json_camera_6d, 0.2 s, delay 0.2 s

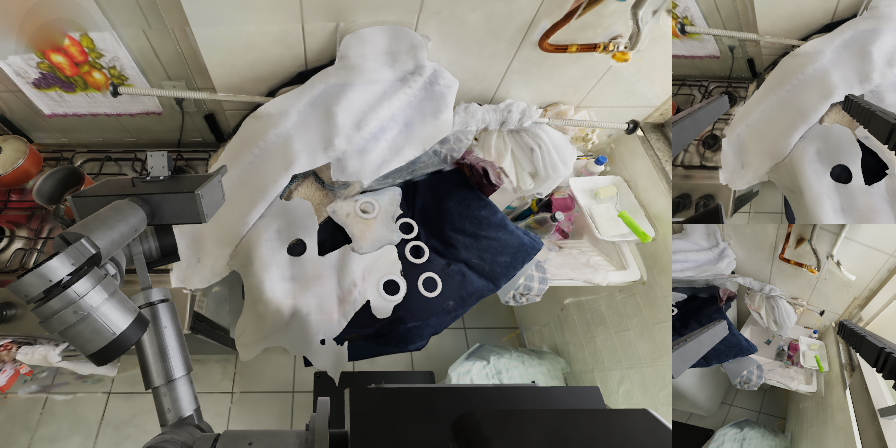R 619 85 386, -5 -63 77, 95 -26 -15, 92. L -242 -90 544, -1 -42 91, 100 -4 -1, 92. Camera 893, 0 -47 -88
{"right": {"position": [0.619, 0.085, 0.386], "rotation": [-0.301, -0.728, -0.616, 0.952, -0.265, -0.152], "gripper": 0.092}, "left": {"position": [-0.242, -0.090, 0.544], "rotation": [-0.041, -0.905, -0.424, 0.999, -0.040, -0.012], "gripper": 0.092}}

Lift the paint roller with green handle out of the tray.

{"right": {"position": [0.618, 0.049, 0.393], "rotation": [-0.275, -0.784, -0.557, 0.955, -0.288, -0.066], "gripper": 0.092}, "left": {"position": [-0.242, -0.090, 0.544], "rotation": [-0.042, -0.904, -0.425, 0.999, -0.041, -0.011], "gripper": 0.092}}
